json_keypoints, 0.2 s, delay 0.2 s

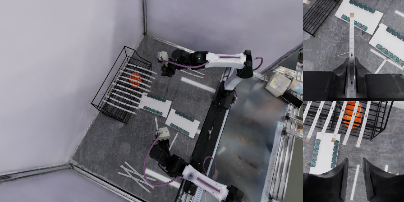R 439 -177 240, 77 18 -62, 24 -97 1, 28. L 305 179 193, 50 -71 -50, -83 -56 -4, 9. Camera 305 291 1142, 12 -28 -95, -91 -42 1
{"right": {"points": [347.3, -199.3, 314.1, 433.3, -153.7, 239.9, 445.1, -200.7, 240.4]}, "left": {"points": [245.2, 264.0, 253.3, 292.8, 171.2, 192.2, 316.5, 187.1, 193.3]}}

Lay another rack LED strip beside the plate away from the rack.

{"right": {"points": [424.8, -187.6, 306.0, 518.3, -159.3, 232.1, 520.2, -208.5, 232.1]}, "left": {"points": [236.0, 278.1, 193.8, 254.4, 176.5, 132.0, 273.6, 182.0, 131.8]}}
